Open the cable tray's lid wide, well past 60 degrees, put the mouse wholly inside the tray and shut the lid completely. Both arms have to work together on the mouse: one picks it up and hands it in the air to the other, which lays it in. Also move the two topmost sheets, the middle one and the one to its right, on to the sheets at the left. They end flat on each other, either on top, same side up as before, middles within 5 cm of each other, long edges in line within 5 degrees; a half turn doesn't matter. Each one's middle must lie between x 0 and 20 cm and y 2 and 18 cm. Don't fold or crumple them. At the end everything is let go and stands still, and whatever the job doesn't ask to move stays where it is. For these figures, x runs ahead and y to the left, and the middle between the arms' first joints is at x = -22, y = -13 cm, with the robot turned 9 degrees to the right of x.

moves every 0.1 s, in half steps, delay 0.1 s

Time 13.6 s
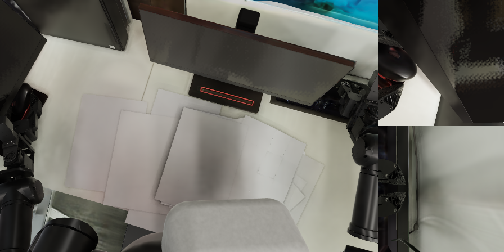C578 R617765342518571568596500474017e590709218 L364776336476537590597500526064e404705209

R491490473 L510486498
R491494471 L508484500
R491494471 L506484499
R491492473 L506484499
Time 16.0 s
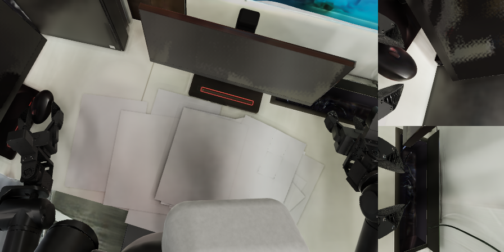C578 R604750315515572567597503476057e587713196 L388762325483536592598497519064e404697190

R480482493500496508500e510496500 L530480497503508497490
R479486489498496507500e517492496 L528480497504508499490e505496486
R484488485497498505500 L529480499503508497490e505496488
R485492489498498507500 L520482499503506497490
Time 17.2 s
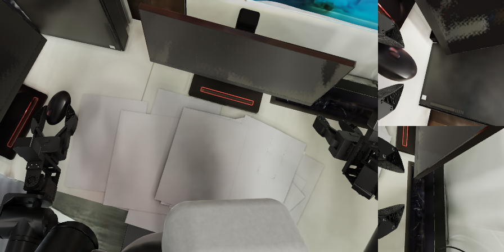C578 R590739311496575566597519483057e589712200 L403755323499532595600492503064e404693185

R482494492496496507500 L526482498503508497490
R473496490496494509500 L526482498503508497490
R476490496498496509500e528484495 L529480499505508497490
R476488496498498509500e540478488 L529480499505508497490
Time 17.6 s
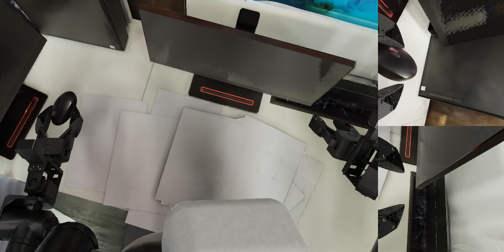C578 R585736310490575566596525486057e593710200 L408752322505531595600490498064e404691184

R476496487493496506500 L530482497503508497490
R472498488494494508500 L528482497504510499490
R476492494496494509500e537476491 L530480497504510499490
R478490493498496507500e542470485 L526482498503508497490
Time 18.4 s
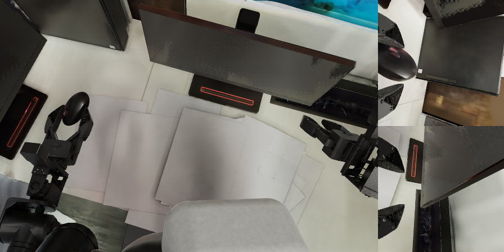C578 R575730308477575562593536491057e604703198 L418747320516528595598487487064e403689182

R476492494496496507500e524482496 L530480497504508499490
R475492492498494507500 L530480497503508497490
R471490493498496509500 L530480497505510497490
R476488494498496509500 L526482498505508497490
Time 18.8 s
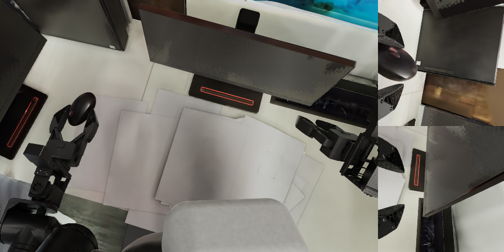C578 R570728307471575560591541492057e607700198 L424744319522525594597486481064e402688181

R476490494496496507500 L526484498503508497490
R476490494496496507500 L528482497503508497490
R475490492496496507500 L530480497503508497490
R476490494498496509500 L530482495503508497490
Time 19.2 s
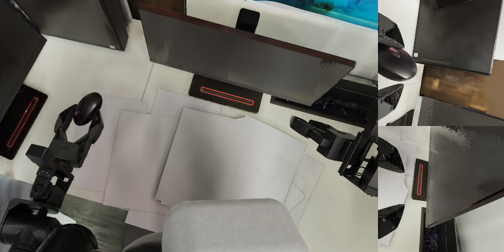C578 R565724305465574558589546494057e608700199 L428742318527523594596485477064e402687181

R476490494498496509500 L530482495503510497490
R473488492496496509500e509492504 L528480497504508499490
R474488494496496507500e512490505 L528480497504508499490e505500497
R478490493498494507500 L528480497503508497490e505502497
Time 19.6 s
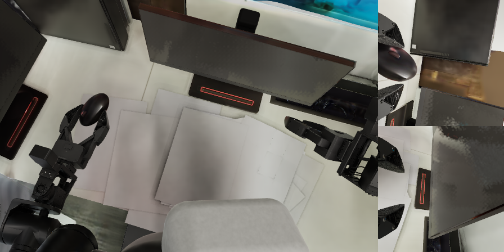C578 R560721304459572556586551496057e609699200 L434740317533522592594484470064e401687181

R475490492498494507500 L524482498503506497490
R475490492496496509500 L524480498505508497490
R476490494496496509500 L528480495503508497490
R476490494498496507500 L528482495503508497490
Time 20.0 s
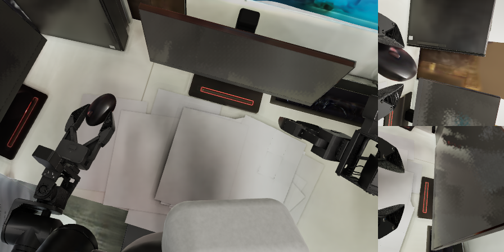C578 R555718303453570553582557499057e610698201 L439737316537519591592483466064e402687181

R476490494498496507500 L530482497503508497490
R473488492496496509500 L528482497503508497490
R474488494496496509500 L530480497503510497490
R478490495498496507500 L528482495503508497490
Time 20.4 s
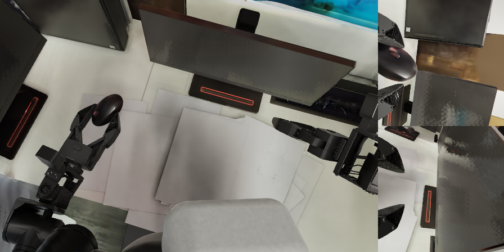C578 R550715302447568551579562500057e610698202 L444735315542518589590482461064e401686181

R478490493498496507500 L528482495503508497490
R476490494496496507500 L530482495503508497490
R473488492496494509500 L528480497506508499490
R474488494498494509500 L530480495506508499490
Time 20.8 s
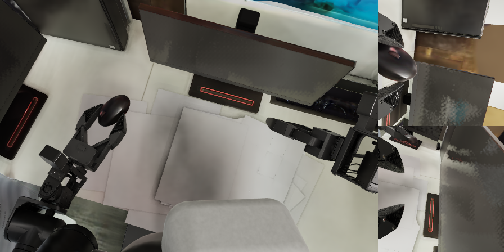C578 R545712301442565548575566502057e610697204 L449733314547516587588481456064e400686181

R476490494498496509500 L530480497503510497490
R474488494496496509500e505496505 L530478497503510497490
R471488493496496509500e506494507 L528480497503508497490
R475490492498496507500 L528482495503508497490
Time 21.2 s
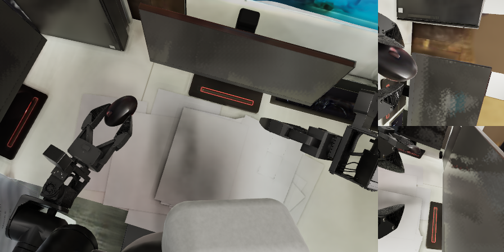C578 R540709300437562546571570502057e611697205 L454730313552513584585481451064e400686182

R473488492498494507500 L528482495503508497490
R474486494498494509500 L528480497505508497490
R474488494496496509500 L530480497505508497490
R474488494496496509500 L530480497503508497490
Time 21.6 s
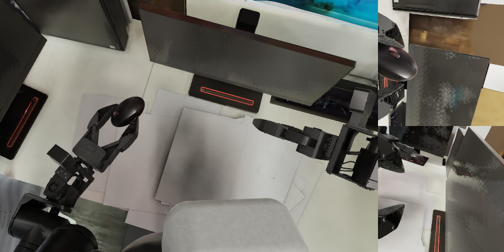C578 R535705299432559543567574504057e611697207 L459728312556511582582480446064e399686183

R474488494496496509500 L530478497503510497490
R474488494496496509500 L530478497503510497490
R472488495496496509500 L530480495503508497490e505506503
R474488494498496509500 L528482495503508497490e506508500
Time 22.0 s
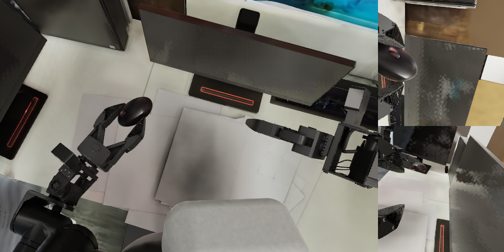C578 R530702298427556540562578504057e610698208 L464725311561509579578480441064e399687184

R476490494498496509500 L526480498505508497490
R474488494498496509500 L526480498505508497490
R471486493496494509500 L530480495503508497490
R471486493496494509500e500498510 L530478495503508497490
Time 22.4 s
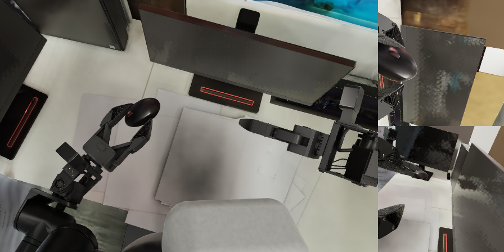C578 R525699297423552537557582505057e608699210 L469723310565507576575479437064e399688185

R474488494496496509500 L530478495505508497490
R476488494498496507500 L530480495505508497490
R473486492498494509500 L530480495503508497490
R473486492498494509500 L528480495503508497490
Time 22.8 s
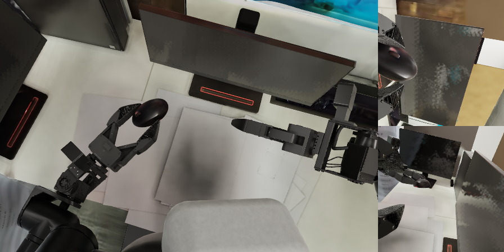C578 R521696296419547534552585506057e608699211 L474720309569504572572479433064e399689186

R484496496497498505500 L528480495503508497490
R494500500 L528480495503510497490
R498502499 L530480495505510497490
R497504497 L530480495505508497490
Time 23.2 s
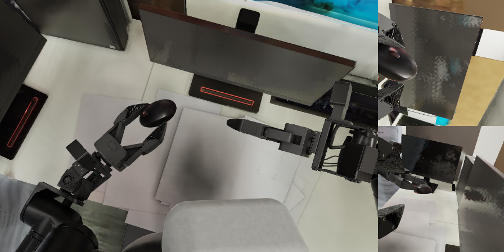C578 R519695295418546533550586506057e607699212 L480717308573502568567479429064e398690188

R498504499 L530480495503508497490
R498502499 L530480495503510497490
L532478494503510497490
L526482496503506497490
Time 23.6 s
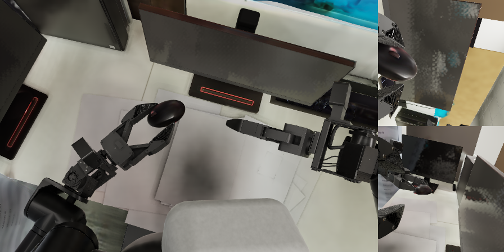C578 R519695295418546533550586506057e607699212 L485715306577500564563479425063e398691191

L524480496503506497490
L526480496503508497490
L530478495505510497490
L529480493505510495490
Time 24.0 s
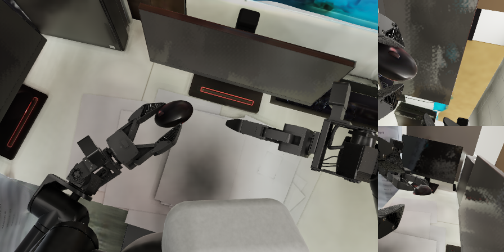C578 R519695295417546533550586506057e607699212 L490712306580497560559480422063e398693193

L529482493503508497490
L528482495503508497490
L528480495503508497490
L524482496503508497490
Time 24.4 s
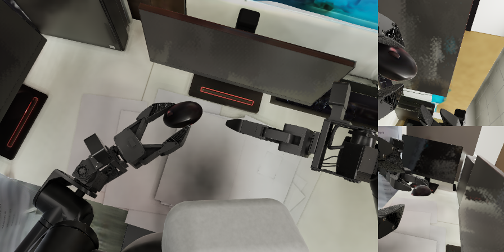C578 R519695295417546533550586506057e607699212 L495710305583495556554480418063e398694196

L523482494503506497490
L521484495503506497490
L519484495503506497490
L517486496503506497490
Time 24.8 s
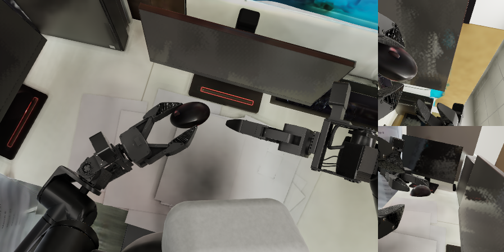C578 R519695295417546533550586505057e607699212 L499708304585493552550480416063e398696198

L516488496501506498490
L516490496
L514490497502504500490
L514488497
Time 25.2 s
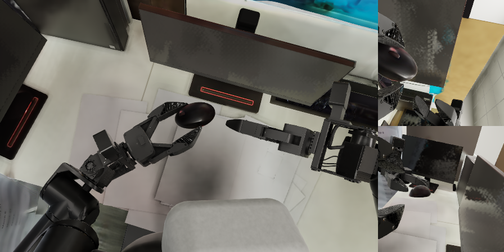C578 R519695295417546533550586505057e607699212 L502707303586492550548480414063e398697199

L512488497504504499490
L510488498
L510490498501504498490
L510490498
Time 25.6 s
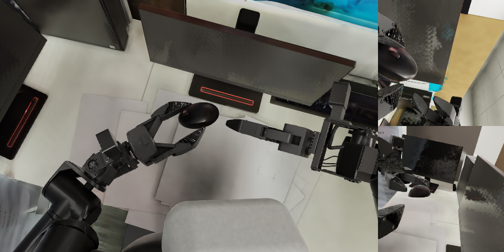C578 R519695295417546533550586505057e607699212 L504705303587491548546481413063e398698201

L510490498501504498490
L510490498
L510490498
L510492498502502500490
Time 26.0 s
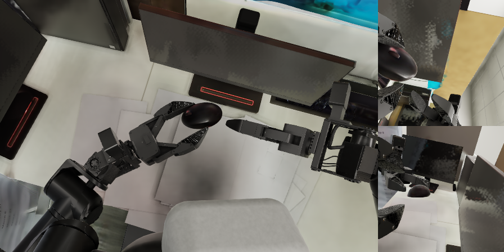C578 R519695295417546533550586505057e607699212 L505705302588491547544481413063e399698202

L510490498504504499490
L510490498
L506494499e508506500
L504494499
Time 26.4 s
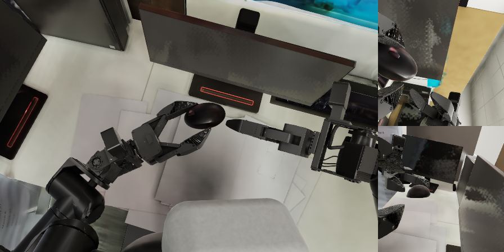C578 R519695295417546533550586505057e607699212 L507704302589490545543481412063e399699202

L500492500
L498492500
L498492500
L500492500
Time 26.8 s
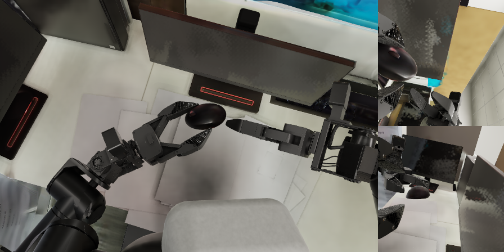C578 R519695295417546533550586505057e607699212 L507704302589490545543481412063e400699202

L500496500
hold
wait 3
R491506504
R480512509
